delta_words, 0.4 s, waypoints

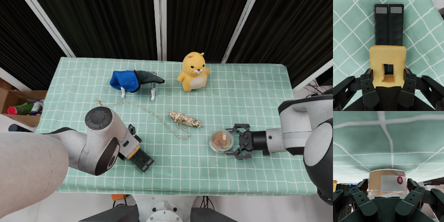R 247 818 179, -87 49 7, -8 0 -100, 82. L -174 801 166, 0 100 0, -65 0 -76, 56. Camera 845, 0 93 36, 100 0 0

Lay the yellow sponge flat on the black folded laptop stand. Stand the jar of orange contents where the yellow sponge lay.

R close 22 L up 1 near 1 tipaway 0 close 20
